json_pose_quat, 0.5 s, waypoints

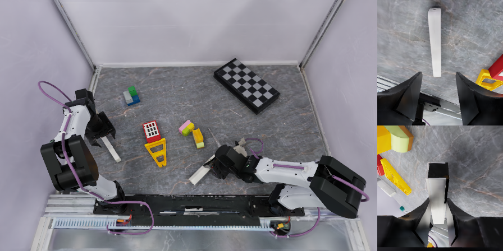R 153 -47 43, 44 41 -80, -54 -59 -60, 24. L 250 383 96, 12 10 -99, 60 -80 0, 56. Camera -161 7 953, 49 3 -87, 1 -100 -3
{"right": {"position": [0.153, -0.047, 0.043], "rotation": [0.287, -0.881, 0.351, -0.137], "gripper": 0.024}, "left": {"position": [0.250, 0.383, 0.096], "rotation": [0.026, -0.945, -0.317, -0.073], "gripper": 0.056}}

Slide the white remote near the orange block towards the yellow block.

{"right": {"position": [0.165, -0.029, 0.032], "rotation": [0.377, -0.817, 0.395, -0.186], "gripper": 0.013}}
